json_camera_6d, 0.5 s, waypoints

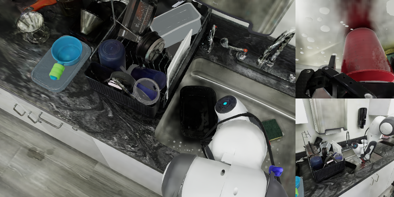R 420 186 1115, 54 49 68, 31 -87 39, 84. Camera 1000, 0 -40 -92
{"arm": {"position": [0.420, 0.186, 1.115], "rotation": [-0.785, -0.003, 0.619, 0.307, -0.870, 0.385], "gripper": 0.084}}

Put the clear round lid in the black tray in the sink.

{"arm": {"position": [0.323, 0.125, 1.030], "rotation": [-0.874, 0.374, 0.311, -0.104, -0.768, 0.631], "gripper": 0.084}}
